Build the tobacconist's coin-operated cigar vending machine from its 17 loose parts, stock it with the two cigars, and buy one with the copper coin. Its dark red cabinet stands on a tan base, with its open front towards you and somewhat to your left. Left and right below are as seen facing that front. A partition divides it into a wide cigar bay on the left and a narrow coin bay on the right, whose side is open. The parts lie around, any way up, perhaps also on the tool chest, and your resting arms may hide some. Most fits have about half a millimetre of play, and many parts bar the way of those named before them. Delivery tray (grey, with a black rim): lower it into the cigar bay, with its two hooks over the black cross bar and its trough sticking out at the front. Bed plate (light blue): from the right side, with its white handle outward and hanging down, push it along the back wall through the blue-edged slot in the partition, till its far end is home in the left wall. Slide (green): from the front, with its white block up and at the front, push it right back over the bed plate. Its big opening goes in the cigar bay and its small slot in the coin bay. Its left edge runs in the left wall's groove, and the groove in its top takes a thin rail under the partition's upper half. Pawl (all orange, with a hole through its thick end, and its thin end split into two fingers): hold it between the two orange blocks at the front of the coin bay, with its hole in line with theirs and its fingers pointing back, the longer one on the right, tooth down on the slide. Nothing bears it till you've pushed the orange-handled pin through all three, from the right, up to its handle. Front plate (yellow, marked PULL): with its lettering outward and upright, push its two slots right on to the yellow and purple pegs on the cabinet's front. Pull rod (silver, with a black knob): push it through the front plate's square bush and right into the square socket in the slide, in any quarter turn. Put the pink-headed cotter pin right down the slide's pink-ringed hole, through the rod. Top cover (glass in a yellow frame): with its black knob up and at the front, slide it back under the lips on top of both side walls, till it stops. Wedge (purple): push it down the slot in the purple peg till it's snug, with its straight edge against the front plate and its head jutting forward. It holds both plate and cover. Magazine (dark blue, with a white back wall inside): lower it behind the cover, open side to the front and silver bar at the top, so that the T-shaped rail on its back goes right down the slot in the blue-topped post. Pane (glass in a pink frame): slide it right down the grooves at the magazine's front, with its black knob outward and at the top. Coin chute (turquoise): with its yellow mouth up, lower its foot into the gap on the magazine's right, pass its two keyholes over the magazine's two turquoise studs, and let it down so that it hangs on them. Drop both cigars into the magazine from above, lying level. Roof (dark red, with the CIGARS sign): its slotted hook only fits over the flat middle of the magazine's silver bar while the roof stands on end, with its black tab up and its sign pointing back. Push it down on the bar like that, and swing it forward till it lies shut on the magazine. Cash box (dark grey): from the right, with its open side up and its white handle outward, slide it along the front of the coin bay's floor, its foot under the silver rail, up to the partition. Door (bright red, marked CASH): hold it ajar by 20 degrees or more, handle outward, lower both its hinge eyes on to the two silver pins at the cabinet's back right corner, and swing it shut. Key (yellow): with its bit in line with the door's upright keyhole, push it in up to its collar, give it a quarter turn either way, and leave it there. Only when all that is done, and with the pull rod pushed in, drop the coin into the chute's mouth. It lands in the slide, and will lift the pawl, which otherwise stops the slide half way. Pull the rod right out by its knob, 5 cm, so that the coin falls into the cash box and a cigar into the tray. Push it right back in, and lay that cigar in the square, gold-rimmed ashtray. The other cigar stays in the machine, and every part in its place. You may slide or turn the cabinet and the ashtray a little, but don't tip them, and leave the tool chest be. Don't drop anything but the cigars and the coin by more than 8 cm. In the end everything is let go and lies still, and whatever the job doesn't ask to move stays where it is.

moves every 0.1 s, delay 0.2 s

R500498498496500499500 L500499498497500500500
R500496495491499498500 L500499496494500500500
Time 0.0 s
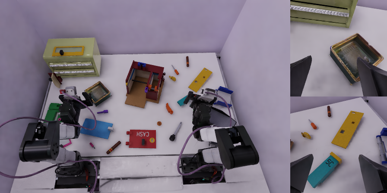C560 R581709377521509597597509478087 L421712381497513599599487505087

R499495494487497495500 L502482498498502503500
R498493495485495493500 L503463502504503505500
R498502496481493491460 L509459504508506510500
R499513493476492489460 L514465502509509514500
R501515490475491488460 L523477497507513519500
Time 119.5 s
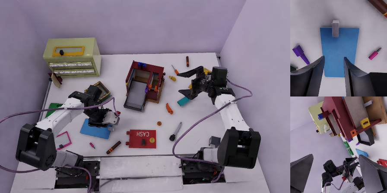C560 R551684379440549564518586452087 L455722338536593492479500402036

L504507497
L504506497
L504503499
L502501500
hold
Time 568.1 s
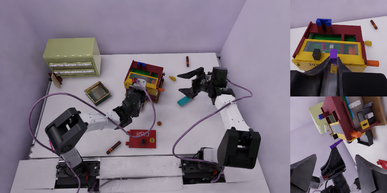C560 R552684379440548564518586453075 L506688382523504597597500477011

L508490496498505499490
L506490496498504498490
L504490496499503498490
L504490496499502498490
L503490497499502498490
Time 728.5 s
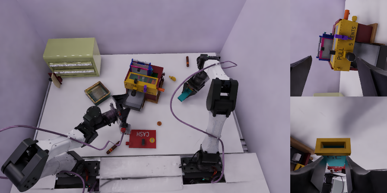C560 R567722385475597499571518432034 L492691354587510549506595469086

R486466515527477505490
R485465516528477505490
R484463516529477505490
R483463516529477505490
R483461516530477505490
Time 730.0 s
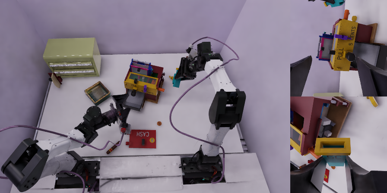C560 R552697396445574539584551519034 L492691354587510549506595469086

R475456513535476505490
R474456511535476505490
R474456510535477506490
R474456509536477506490
R474456508536477506490
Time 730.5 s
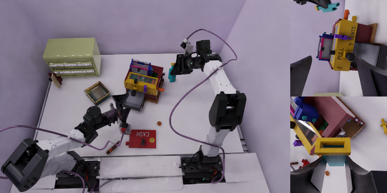C560 R545689400432560542573546551034 L492691354587510549506595469086

R474458507536477505490
R473459507536477505490
R474464505535477505490
R475468503534478505490
R476475502531479505490
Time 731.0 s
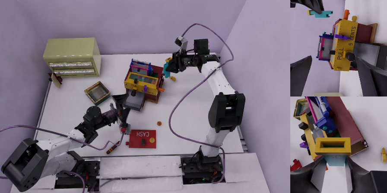C560 R537683402420545540556532576034 L492691354587510549506595469086

R477480501529480504490
R479484501526482504490
R481489501524484504490
R484494502520486504490
R486497502518488503490
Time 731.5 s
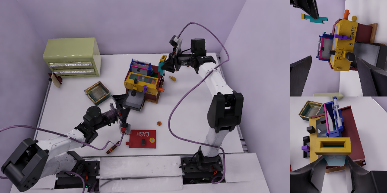C560 R530680402413535534541516590034 L492691354587510549506595469086

R488497503516490503490
R489496503515491503490
R490497503514492503490
R491500503512494502490
R491503502510495502490
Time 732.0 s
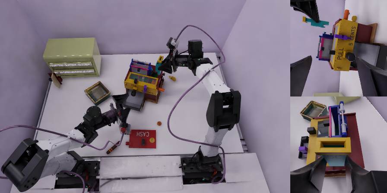C560 R527681403409530529532507595034 L492691354587510549506595469086

R491503502509496502490
R493501503509496502490
R494501502508496502490
R495501501507497502490
R495502499506497502490
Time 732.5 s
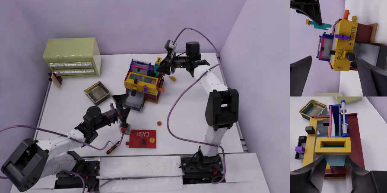C560 R525685403408529527530505595034 L492691354587510549506595469086

R494502499506497502490
R494498500506497502490
R495496501507497502490
R496495501507497502490
R497494501507497502490
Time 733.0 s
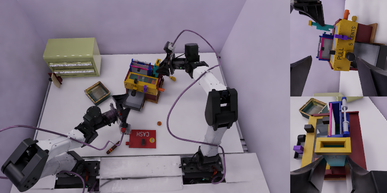C560 R524687403408529527529505595034 L492691354587510549506595469086

R497494501506497502490
R497495500506497502490
R497495500506498501490
R498496500505498501490
R499495500504499500490
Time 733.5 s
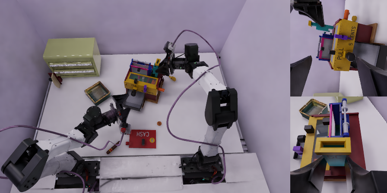C560 R524687403408528526528504596034 L492691354587510549506595469086

R499494500503499500490
R500496500
R500496500
R500496500
R500496500
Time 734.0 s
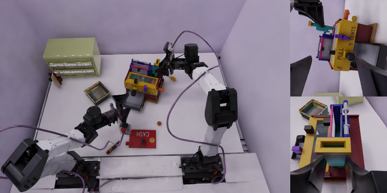C560 R523687403407527526527501596034 L492691354587510549506595469086

R500497500
R500497500
R501497500
R501497500
R501497500
R501497500
R501496501
R500496501
R500496501
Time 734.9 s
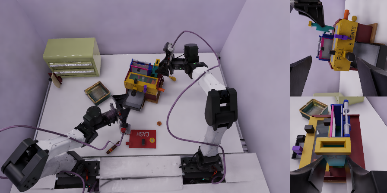C560 R523687403407527525527501596034 L492691354587510549506595469086

R500497501
R500498500
hold
R501499500
R501500500501501501490
R501501500
R501502500502501501490
R501505499
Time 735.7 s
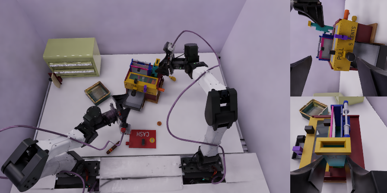C560 R523686403407527526527501596034 L492691354587510549506595469086

R501509498
R502511497
R502510497
R501509497
R502509498
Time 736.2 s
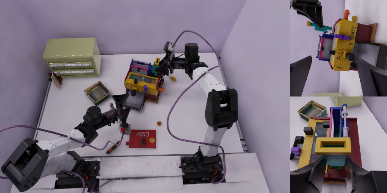C560 R523685404407525527527498596034 L492691354587510549506595469086

R502509498
R501508498
R501505499
hold
hold
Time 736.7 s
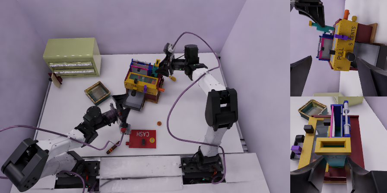C560 R523688403407526526527499596034 L492691354587510549506595469086

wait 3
R502501500
R503502500
R503503500
R501504500
R501504500499500500490
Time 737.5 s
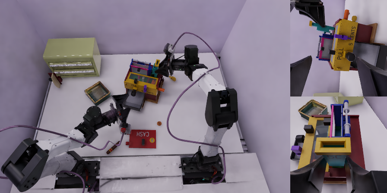C560 R523688403407525526527500596034 L492691354587510549506595469086

R501504501
R501504501
R501505501
R501506501
R501507501498501500490
R500507501499500500490
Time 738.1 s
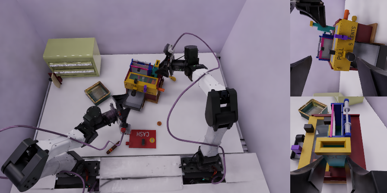C560 R523688403407525526527500596034 L492691354587510549506595469086

R499507501
R499506501501500500490
R499507501
R500507501
R500504502
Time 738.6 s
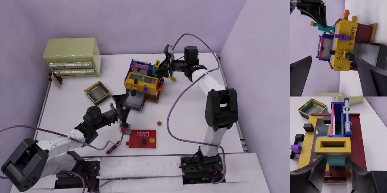C560 R523690403407525527527500596034 L492691354587510549506595469086

R500503502
R500503502
R500503502
R500503501
R500504501
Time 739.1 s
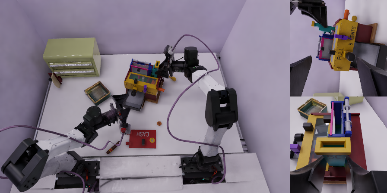C560 R523690403407525527527499596034 L492691354587510549506595469086

R500503501
R500503501
R500504501
R500503501
R500503501
R500503501
R501502501500501499490
R503501502
R503499501
R503498501
R502499500
R502501500
R502501501
R502500503
R503500504
R503500505
R503500505
R503498505
R502496502
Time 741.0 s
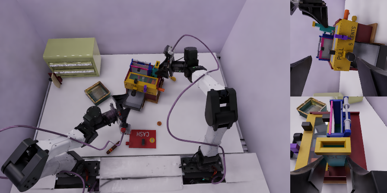C560 R523691403407525527528499596034 L492691354587510549506595469086

R500494500
R500494498
R499495497
R499495495
R499494493
R500494494
R500490495
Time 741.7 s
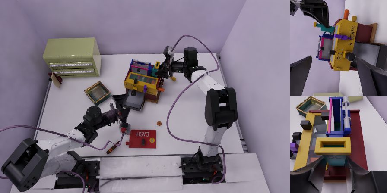C560 R523692403407526527528500596034 L492691354587510549506595469086

R501489497503500501490
R502489499503500501490
R502489500
R501489500
R500489500
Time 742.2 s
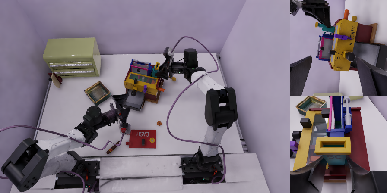C560 R524693403407526527528501596034 L492691354587510549506595469086

R500490501
R500490501
R500490501
R500490501
R500490501
R500490501
R500490501
R500490501
R500491501
R500491500
R500493499
R500495499
R500495499
R500497499
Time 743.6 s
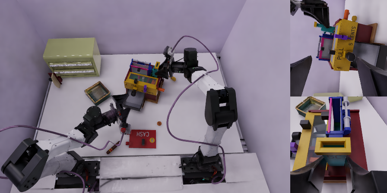C560 R523692403407526528528499596034 L492691354587510549506595469086

hold
hold
hold
hold
R499501500
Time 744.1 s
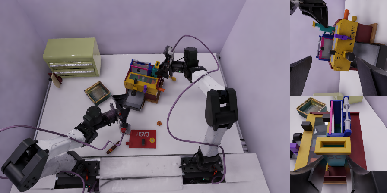C560 R523691403407525527528498596034 L492691354587510549506595469086

R497502500
R497502500
R496503500
R497504499
R497504499
R497504499
R497504499
R497504499
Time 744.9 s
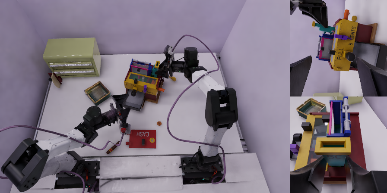C560 R523690403407524528528498596034 L492691354587510549506595469086

R498504500
R499504500
R499504500
R499504500
R499504500
R500505500
R500505500
R500505500
R501504500
R501503500
R501503500
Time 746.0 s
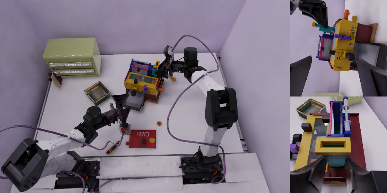C560 R523690403407524528528498596034 L492691354587510549506595469086

R500503500
R501503500
R501502500
R500502500
R500502500
hold
R501502500
hold
R500502500
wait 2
R499502500
R499502501
R498502501
R497502501
R497502501500499500490
R497502502
R496501502
R495501502
R494499502
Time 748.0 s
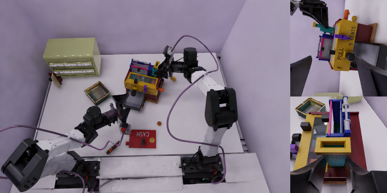C560 R523691403407525528529499596034 L492691354587510549506595469086

R493498501
R493497502
R492497502
R492497502
R492497502
R492497502
R492497502
R493497502
R493497502
R493497502
